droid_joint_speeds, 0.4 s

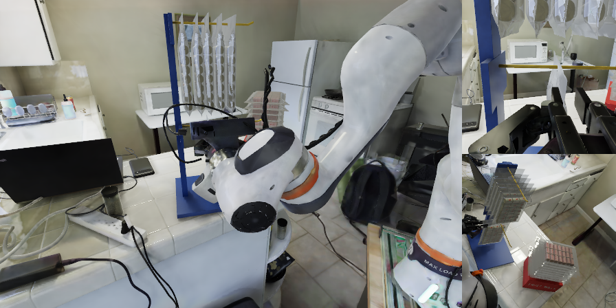R joints 2 13 41 -120 -98 86 -50, 604 164 241, 69 -72 1, -72 -69 0, 21. Camera 264 652 466, 46 -78 -42, -86 -51 0

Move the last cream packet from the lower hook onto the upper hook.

[-0.01, 0.00, -0.07, 0.02, -0.04, 0.07, -0.01, 0.76]
